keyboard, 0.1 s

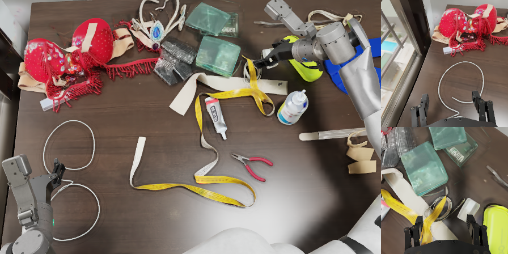R 206 1007 544, -42 83 35, 71 7 70, 72. L -346 939 214, -26 57 78, 95 0 32, 72. Camera 1125, 0 95 32, 100 0 0

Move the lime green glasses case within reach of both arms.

R> d33 r1 w7 k1 e3 l2
